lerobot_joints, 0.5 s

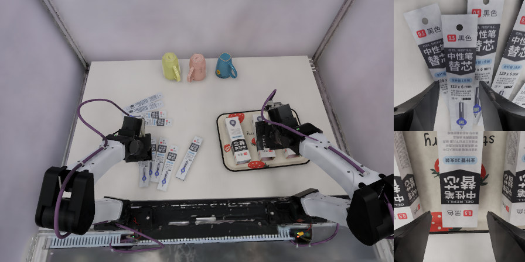R joints 19 69 41 -34 9 15, 244 -233 86, 48 2 -88, 4 -100 1, 72. L joints -12 77 34 -26 -3 -14, 229 253 24, 34 -4 -94, 4 -100 6, 48. Camera -115 39 907, 46 0 -89, -3 -100 -1
{"right_j1.pos": 19.1, "right_j2.pos": 69.4, "right_j3.pos": 41.3, "right_j4.pos": -34.3, "right_j5.pos": 8.7, "right_j6.pos": 15.3, "right_grip.pos": 88, "left_j1.pos": -12.0, "left_j2.pos": 77.1, "left_j3.pos": 33.8, "left_j4.pos": -26.0, "left_j5.pos": -2.7, "left_j6.pos": -14.3, "left_grip.pos": 58}

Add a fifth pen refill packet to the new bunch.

{"right_j1.pos": 19.1, "right_j2.pos": 69.4, "right_j3.pos": 41.3, "right_j4.pos": -34.3, "right_j5.pos": 8.7, "right_j6.pos": 15.3, "right_grip.pos": 88, "left_j1.pos": -12.0, "left_j2.pos": 77.9, "left_j3.pos": 33.8, "left_j4.pos": -25.9, "left_j5.pos": -2.5, "left_j6.pos": -14.3, "left_grip.pos": 57}
